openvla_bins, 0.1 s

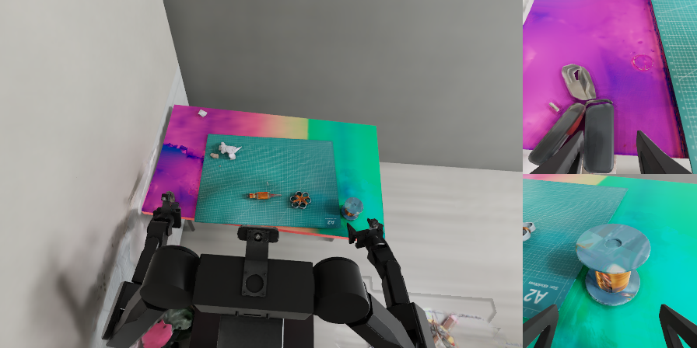R 384 195 1263, -23 -58 78, 97 -19 15, 84. L -350 144 1285, 5 -31 95, 100 6 -3, 43. Camera 1228, 2 -51 -86

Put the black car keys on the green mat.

128 128 128 128 128 128 217 128 128 128 128 128 128 115
